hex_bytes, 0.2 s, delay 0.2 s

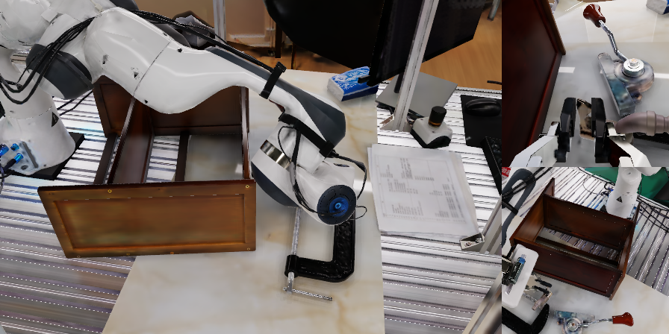R 86 684 781, -17 47 87, 98 18 9, 16. Camera 782, 0 67 74, 100 0 0

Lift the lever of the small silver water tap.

8008008008008008007E7
